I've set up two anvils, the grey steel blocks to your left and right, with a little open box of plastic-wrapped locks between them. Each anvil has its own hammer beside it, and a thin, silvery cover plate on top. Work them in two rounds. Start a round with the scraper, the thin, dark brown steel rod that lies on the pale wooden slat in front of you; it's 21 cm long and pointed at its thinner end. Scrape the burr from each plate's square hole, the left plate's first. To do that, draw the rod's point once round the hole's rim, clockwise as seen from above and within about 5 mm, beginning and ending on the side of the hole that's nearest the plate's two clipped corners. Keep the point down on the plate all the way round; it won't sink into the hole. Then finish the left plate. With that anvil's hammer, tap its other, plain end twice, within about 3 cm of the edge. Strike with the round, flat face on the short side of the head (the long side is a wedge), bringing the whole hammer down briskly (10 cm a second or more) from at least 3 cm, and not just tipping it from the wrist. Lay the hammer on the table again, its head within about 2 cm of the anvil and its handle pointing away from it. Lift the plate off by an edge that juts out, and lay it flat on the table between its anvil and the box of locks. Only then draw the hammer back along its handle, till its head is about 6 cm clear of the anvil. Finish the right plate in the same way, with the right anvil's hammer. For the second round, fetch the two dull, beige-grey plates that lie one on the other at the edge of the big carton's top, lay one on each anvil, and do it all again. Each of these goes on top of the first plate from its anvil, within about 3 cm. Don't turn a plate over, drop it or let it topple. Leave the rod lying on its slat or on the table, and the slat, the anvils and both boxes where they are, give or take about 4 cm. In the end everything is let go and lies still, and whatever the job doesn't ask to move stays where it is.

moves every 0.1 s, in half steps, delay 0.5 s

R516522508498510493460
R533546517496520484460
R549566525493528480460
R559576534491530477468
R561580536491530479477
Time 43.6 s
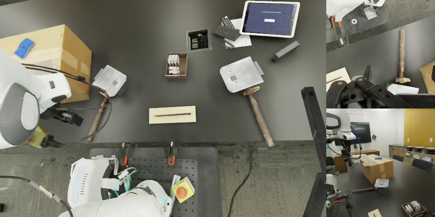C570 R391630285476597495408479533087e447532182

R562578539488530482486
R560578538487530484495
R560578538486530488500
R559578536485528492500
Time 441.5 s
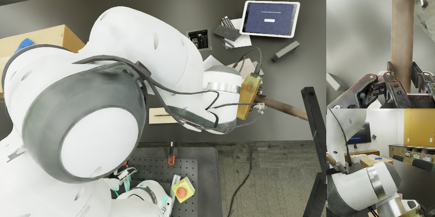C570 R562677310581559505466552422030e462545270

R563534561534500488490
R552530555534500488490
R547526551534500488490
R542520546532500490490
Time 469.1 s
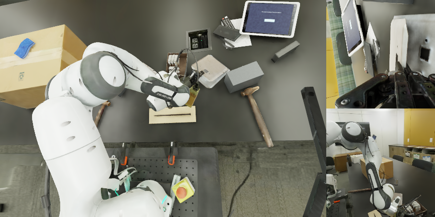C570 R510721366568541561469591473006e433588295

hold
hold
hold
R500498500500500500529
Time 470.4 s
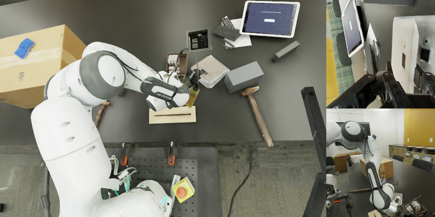C570 R510721365568541561469591473035e433587295

hold
hold
hold
R500512500497502503500
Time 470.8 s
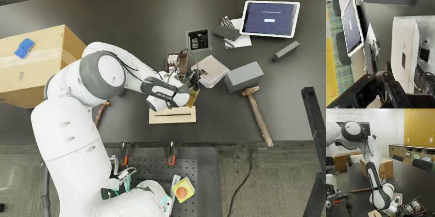C570 R510721365568541561470591472035e433587295

R499524498492500508500
R497534497488500514500
R498540500485502517500
R500540502485502517500
R500538506488502515500
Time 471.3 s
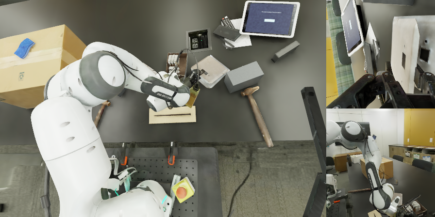C570 R510721365568541561469591472035e434587295

R498534508488500514500
R496532507489500512500
R489526501492500508500
R482520497495500505500
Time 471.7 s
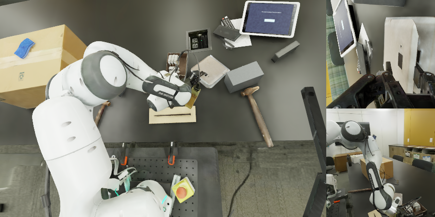C570 R509725363565549558464587467035e435587296

R475516492
R470512486
R468502479
R467492475
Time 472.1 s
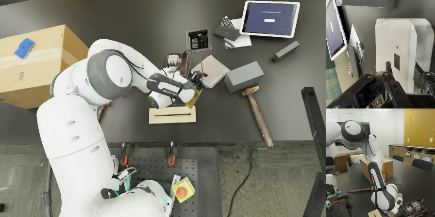C570 R509727363563554556459584464035e437587296

R472464480
R477440486
R485420488493504494540
R491408487484506490540
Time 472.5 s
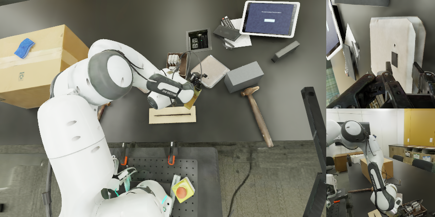C570 R506729361562556555458583463035e437586296

R496408476469512486539
R496414466458516487530
R504424452453516492522e495424464
R513432439452516496513e509424463
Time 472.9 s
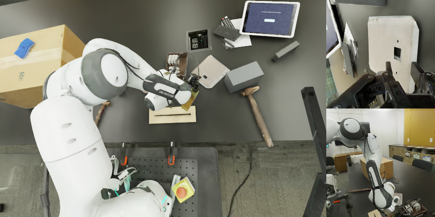C570 R503724359561556555458583463037e435582294

R530442431454518503500
R542448426455518507500
R549458430460518512500
R554464433463518515500
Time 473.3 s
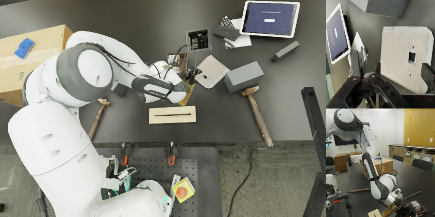C570 R505710355570560539460578451074e433571289

R561472439467518516500
R564476444468518519500
R564484450470518519500
R565486455472518522500
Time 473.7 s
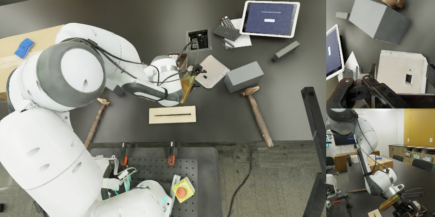C570 R511704347573565520455568442076e436563286

R569488458476518523500
R572490463478518523500
R574492469479520524500
R577496474481520526500
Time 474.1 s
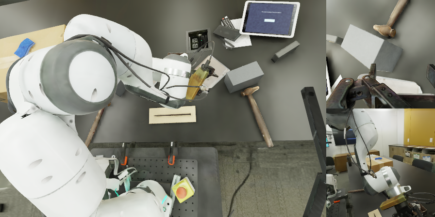C570 R523700337570571502445556438076e445558283

R577502481484520529500
R579508483488520532500
R580516487493520537500
R581524492496522540500
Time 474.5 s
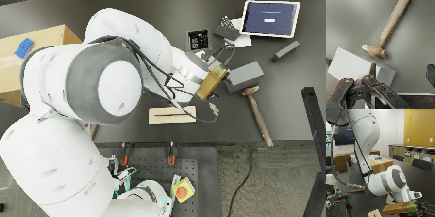C570 R534699328562578486433543440076e457556281

R581536498502522542500
R581548504508522543500
R578564512514524543500
R575574515518524542500
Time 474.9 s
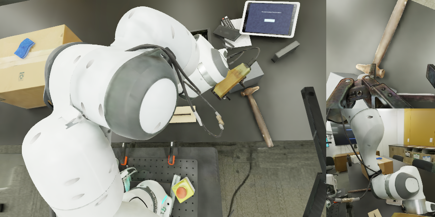C570 R548698322545585473419527448076e472556277

R566586517520524536500
R557594519521524530500
R543602517519522523500
R531606516516518517500
